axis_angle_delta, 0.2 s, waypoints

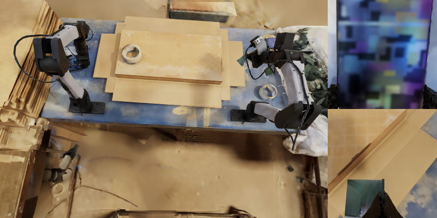R 269 -397 172, 50 39 -77, 64 -77 3, 2. L 266 511 36, -13 26 -96, 95 32 -4, 80. Camera -285 22 996, 29 0 -96, 5 -100 1

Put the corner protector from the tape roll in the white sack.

right position: -1.6 -7.7 -0.9; rotation: 0.07 0.42 -0.91 6.2; gripper: 0.0
left position: -0.1 -0.2 2.1; rotation: 0.40 -0.75 -0.53 1.1; gripper: 3.9
